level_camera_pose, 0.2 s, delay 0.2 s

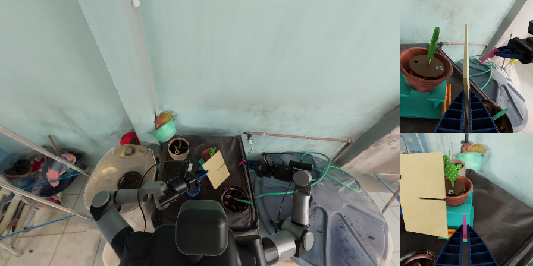R 286 814 488, -77 38 51, 55 0 83, 5. L 48 818 434, 82 18 55, 56 -46 -69, 4. Camera 1063, 1 75 66, 100 -1 0
R571704372423538551555500583005 L512704359582518555556454431004

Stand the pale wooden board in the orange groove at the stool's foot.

R571704372423538551555500583000 L524707362573526563568479430000
